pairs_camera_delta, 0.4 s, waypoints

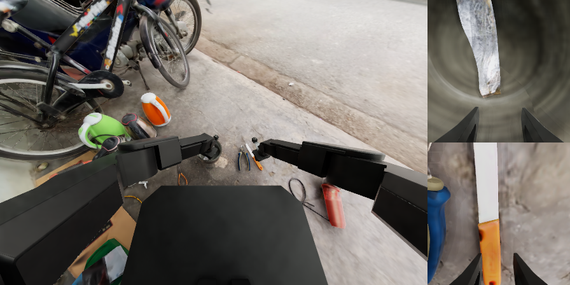R 286 102 767, 3 50 86, 93 -33 16, 30. L -39 85 739, -3 56 83, 84 46 -28, 41. Base. Camera 752, -1 -49 -87

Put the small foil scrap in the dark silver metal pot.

R: position x=+25 y=-46 z=-57 rotation rx=+9.1 ry=+1.7 rz=+5.7 grip=+17 | L: position x=-17 y=-40 z=-50 rotation rx=+1.3 ry=+6.4 rz=+10.5 grip=+3
